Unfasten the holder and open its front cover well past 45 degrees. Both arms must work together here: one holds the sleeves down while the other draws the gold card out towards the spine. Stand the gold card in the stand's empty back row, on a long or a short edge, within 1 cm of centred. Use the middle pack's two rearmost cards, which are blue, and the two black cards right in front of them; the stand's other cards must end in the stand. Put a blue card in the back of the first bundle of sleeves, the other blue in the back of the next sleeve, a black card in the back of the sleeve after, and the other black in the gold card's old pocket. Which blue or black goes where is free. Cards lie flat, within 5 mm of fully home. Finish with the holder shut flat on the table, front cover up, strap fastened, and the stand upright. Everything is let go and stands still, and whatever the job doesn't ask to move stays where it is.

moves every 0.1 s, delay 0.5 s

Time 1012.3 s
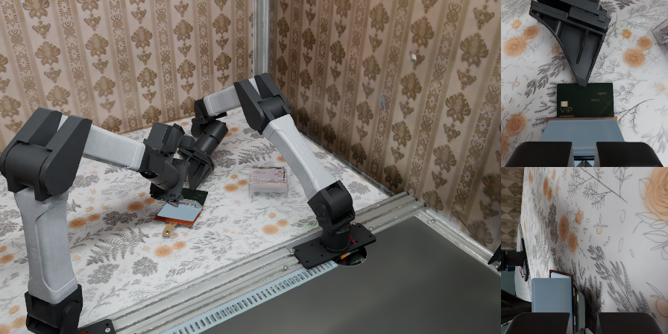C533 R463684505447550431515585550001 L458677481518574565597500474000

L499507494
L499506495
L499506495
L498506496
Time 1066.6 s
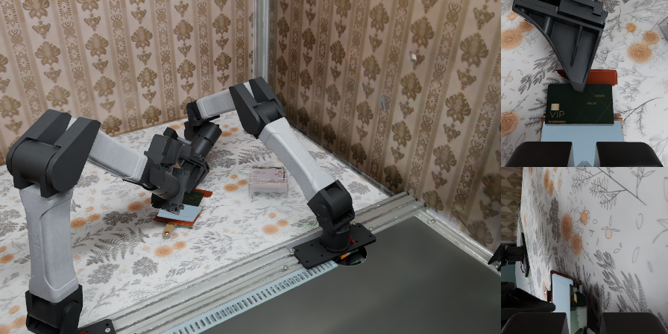C533 R461685502451550428513586550004 L457684481518573566597499475000

R501499490 L498507497
R501499489 L498507497
R501499490 L498507497
R501499490 L498507497
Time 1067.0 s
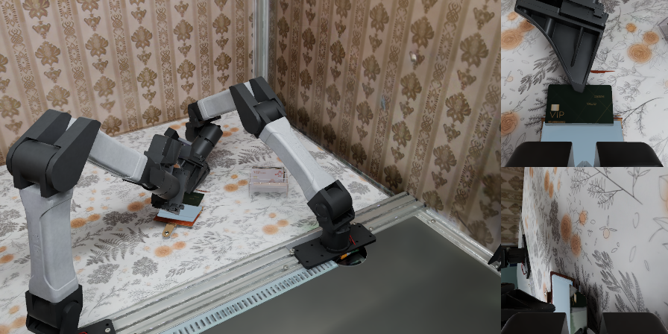C533 R461685502450549429514586549004 L457684481518573566597499475000

R501499490500498498500 L497507497
R501499490500498498500 L497507497
R501499490500498498500 L498507497
R501499490499497498500 L498507497
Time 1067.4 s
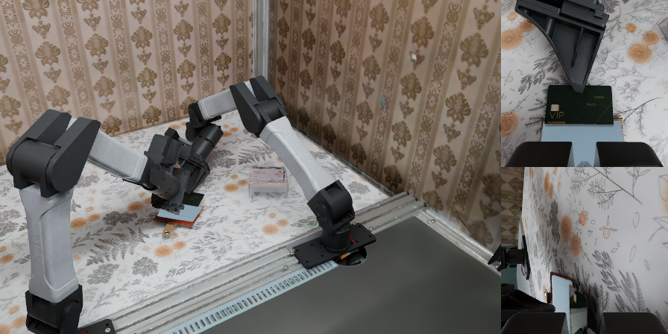C533 R461685502449549429514586549004 L457684481518573566597499475000

R501499490499497498500 L498507497
R501499490500497498500 L498507497
R501500491500497498500 L498507497
R501499490500497498500 L498507497
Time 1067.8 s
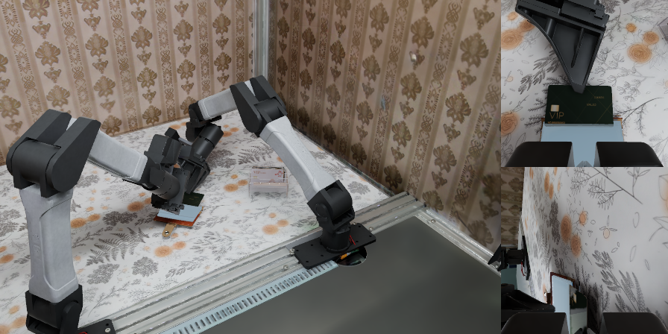C533 R461685502449549429514586549004 L457684481518573566597499475000

R501499490500497498500 L498507497
R501499491500498498500 L498507497
R501499491500498498500 L498507497
R502499492499497498500 L498507497
R502499494500497498500 L498507497
R502499496 L498507497
R502499498 L498507497
R502499499 L498507497
R502499501 L498507497
R503500501 L498507497
R503499501 L498507497
R504499500 L499507497
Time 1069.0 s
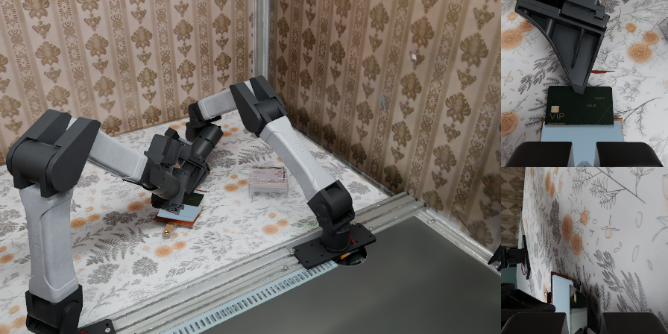C533 R461685502449549429513586550004 L457684481518573566597499475000

R504499500 L499507497
R505498500 L498507497
R505498500 L498507497
R505498500 L498507497
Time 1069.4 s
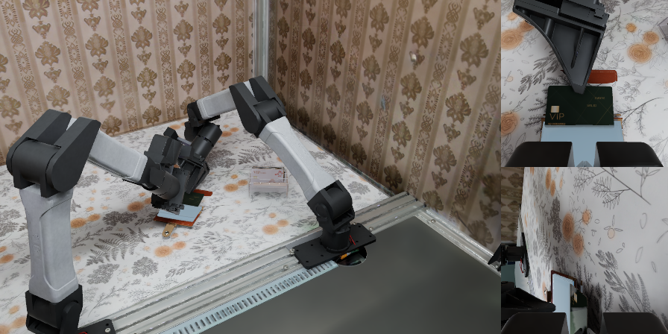C533 R461685502450549429512585551004 L457684481518573566597499475000

R505498500 L498507497
R505498500 L498507497
R504498500 L498507497
R502498500 L498507497
R501498500 L498507497
L498507497
L498507497
L498507497
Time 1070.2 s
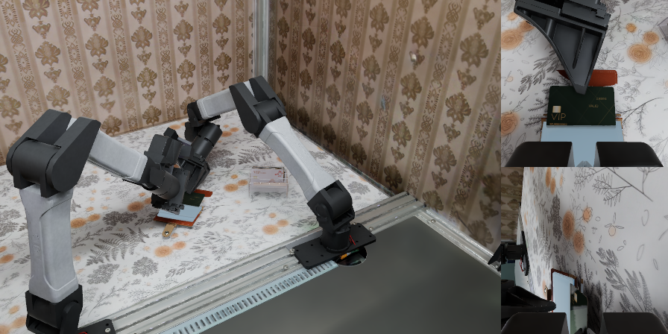C533 R462685501451550428512585551004 L457684481518573566597499475000

L498507497
L498507497
L498507497
L498507497
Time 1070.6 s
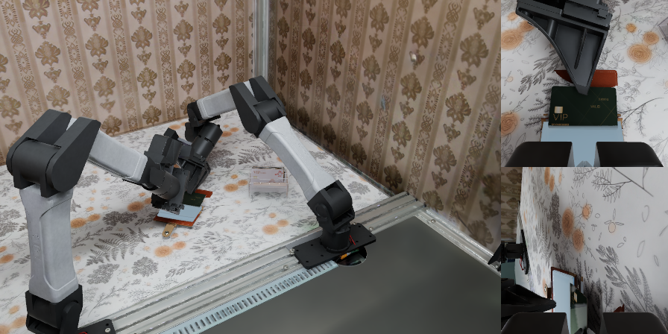C533 R462685501452550428513585551004 L457684481518573566597499475000

L498507497
L498507497
R499499499 L498507497
R498499498 L498507497
R498499497 L498507497
R498500496 L498507497
R498499496 L498507497
R498499495499499500500 L498507497
R498499494 L498507497
R497499495 L498507496
R497499494 L498507496
R497499493 L498507497
R496499492 L498507497
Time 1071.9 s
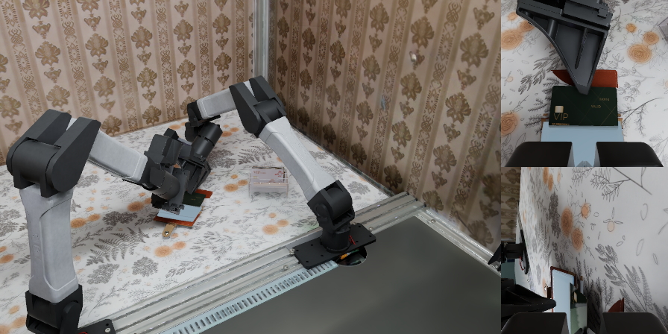C533 R462685501453551428514585551004 L457684481518573566597499475000

R496499490500498501500 L498507497
R497499490 L498507496
R497499490 L498507496
R497499490 L498507496
R497498490 L498507497
R497499490 L498507497
R497498490 L498507497
R497498492 L498507496
R498498494 L498507496
R498498495 L498507496
R498498495 L498507496
R498498496 L498507496
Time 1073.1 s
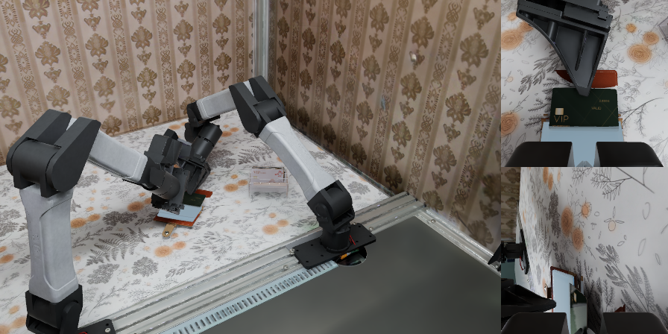C533 R462685500453550428514585550004 L457684481518573566597499475000

R499498497 L498507496
R499498500 L498507496497499501500
R500498502 L498507497
R500498503 L498507497
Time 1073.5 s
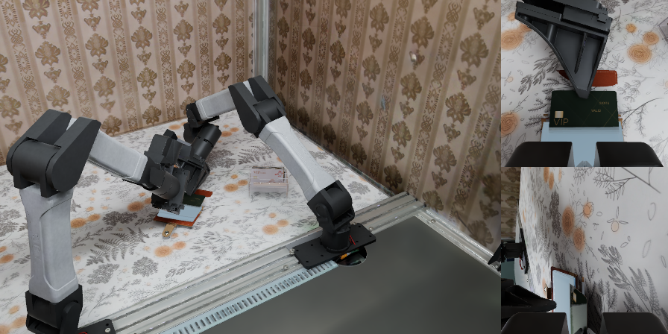C533 R462685500453551428513585551004 L457684481518573566597499475000

R500498503 L498507497
R500498502 L498507496
R500498502 L498507496
R500498502 L498507496
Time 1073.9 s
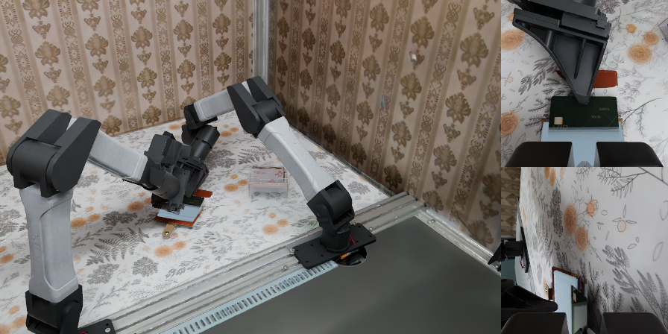C533 R462685498454550427513585551004 L458684481518573566597499475000

R500498502 L498507496
R500498502 L498507496
R499498501 L498507496
R499498500 L498507496
R499498499 L498507497
R498498497 L498507496
R498498496 L498507496
R498498495 L498507496
R497498494 L498507496
R497498493 L498507496
R497498492 L498507496
R496498491 L498507496
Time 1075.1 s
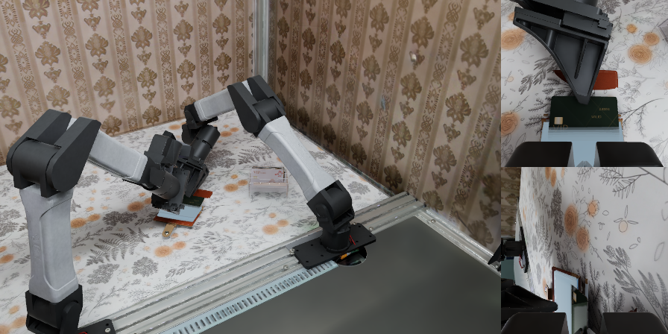C533 R462685498454551427512585552004 L458684481518573566597499475000

R496499491 L498507496
R495499490 L498507496
R496499490 L498507496
R496499489 L498507496
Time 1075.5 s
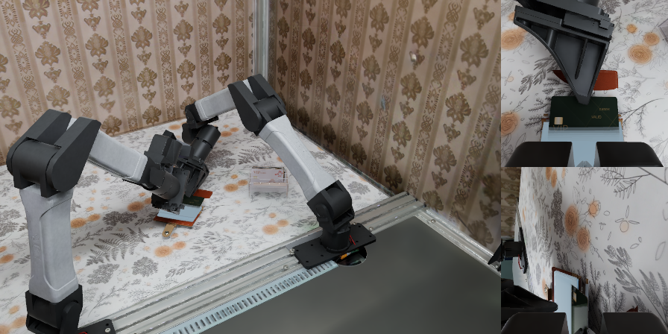C533 R462685498453551428512584552004 L458684481518573566597499475000

R496498491 L498507496498500502500
R497499492 L498507496
R497499493 L497507496497500502500
R497499493 L497507496497500502500
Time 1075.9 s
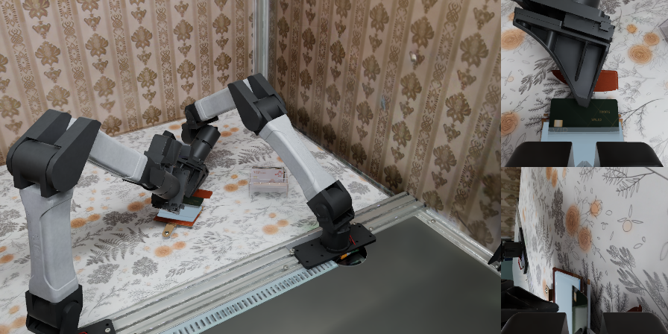C533 R461685497453551428512584552004 L458684481518573566597499475000

R497498494 L497507497
R497499495 L497507497
R498499497 L498507496
R498499499 L498507496498500502500
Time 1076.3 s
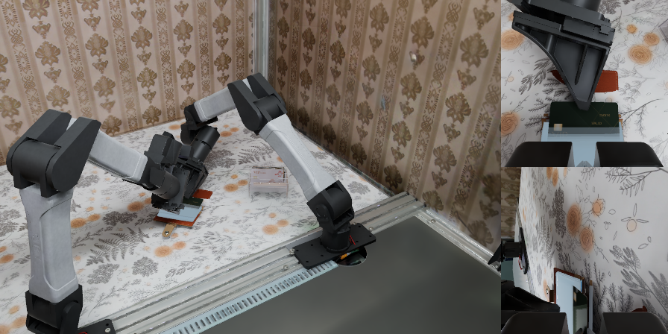C533 R461685496453551428512585552004 L458684481518573566597499475000

L498507496
L497508496497500502500
L497508496497500502500
L497507496497500502500
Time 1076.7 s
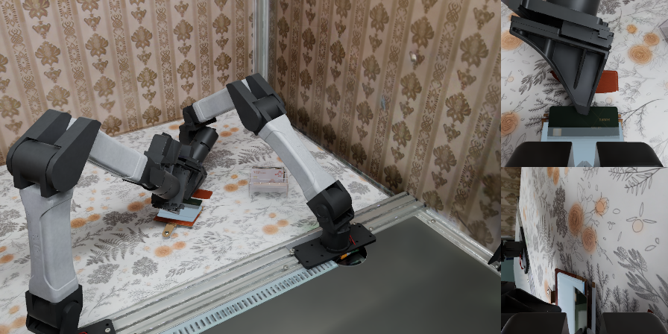C533 R461685495454551427512585552004 L458684481518573566597499475000

L497507496498500502500
L498505497
L498503497499500501500
L498500498
L498498498
L498496499500500500500
L499494499501500500500
L499492497
L498490496499500501500
L497489494
L497487493498500502500
R501500502 L497487492
R502501503 L497486492
R502501504 L497487491
R502501503 L497488488
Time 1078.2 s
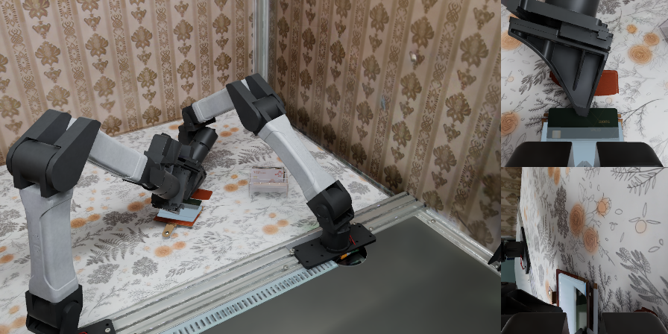C533 R460684494454550427512585551003 L457684481518573566597499475000

R502501503 L499484491503500499500
R501501502 L501479495505500498500
L502481498505500498500
R501501501 L502483498505500498500
